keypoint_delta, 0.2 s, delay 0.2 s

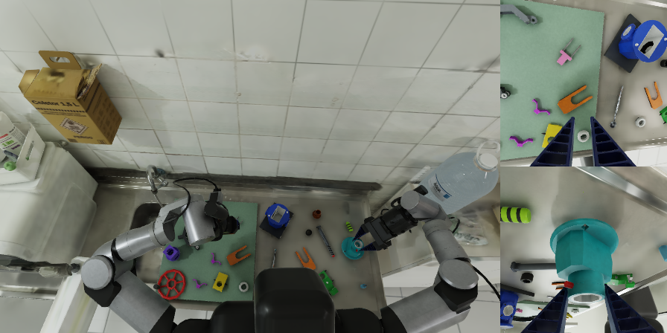R 410 1085 246, -46 86 -21, 40 -1 -91, 40. L -89 940 266, 21 95 21, 98 -22 2, 20. Camera 1170, -1 88 48, 100 1 0

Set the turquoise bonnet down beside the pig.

R503501499516501464483502538 L500500500496501499505499500
